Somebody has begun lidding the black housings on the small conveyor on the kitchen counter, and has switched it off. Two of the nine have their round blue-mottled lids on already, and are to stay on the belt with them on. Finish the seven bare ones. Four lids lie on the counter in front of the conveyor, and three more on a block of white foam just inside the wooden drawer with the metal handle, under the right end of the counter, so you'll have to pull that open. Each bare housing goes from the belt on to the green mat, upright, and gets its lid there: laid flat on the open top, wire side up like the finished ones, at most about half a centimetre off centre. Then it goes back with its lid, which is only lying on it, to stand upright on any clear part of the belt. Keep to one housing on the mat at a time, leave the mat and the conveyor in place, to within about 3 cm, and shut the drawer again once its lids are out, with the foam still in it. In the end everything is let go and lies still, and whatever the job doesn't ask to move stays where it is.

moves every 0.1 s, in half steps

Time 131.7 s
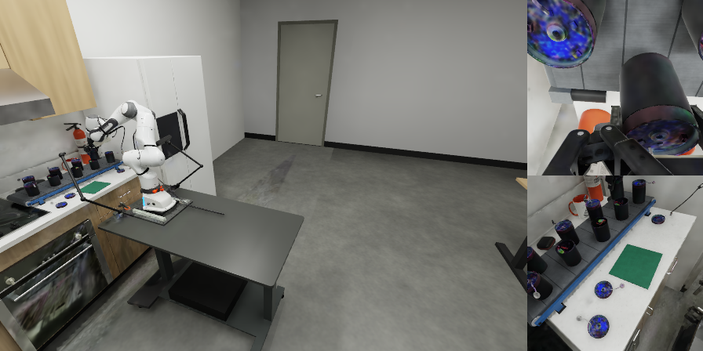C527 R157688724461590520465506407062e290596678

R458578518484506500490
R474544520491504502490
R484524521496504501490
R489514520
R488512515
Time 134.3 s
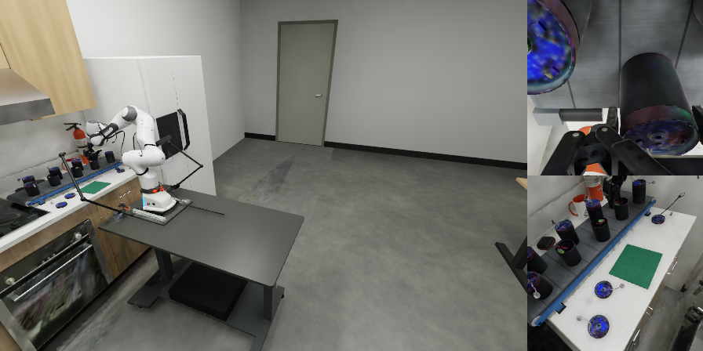C527 R152698726462591517462501408072e285605685

R500500500499498502515
R509472496501498502506
R520444493
R538410483502500499500
R557388474
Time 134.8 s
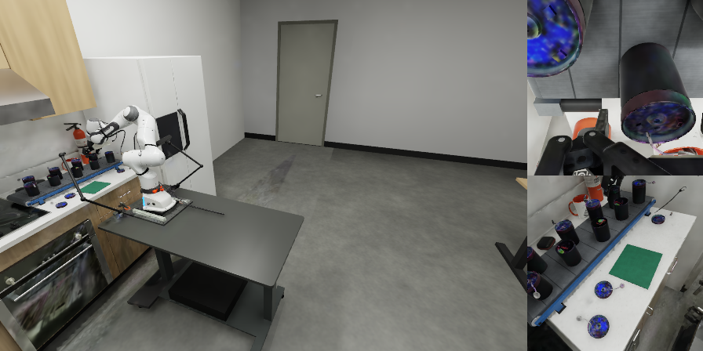C527 R152692727459590516463499407083e288604685

R568380454500502492500
R574382439499502487500
R572408430500502485500
R566436429500502485500
R570490421500502485500
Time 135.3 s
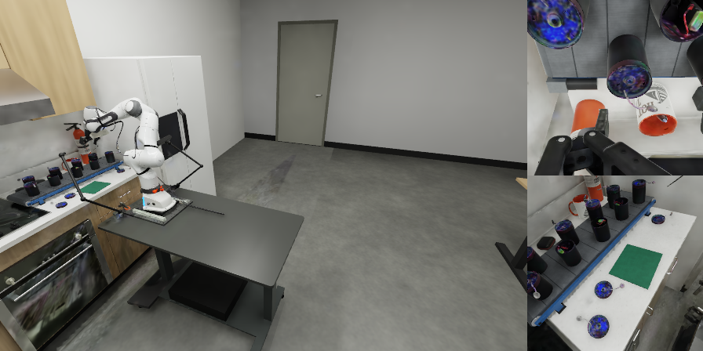C527 R159670719461591515463499407083e297593677

R574536414500502485500
R574574416497502487500
R568594423497504489500e517468459
R556582436498506493500
R547564446500506494500
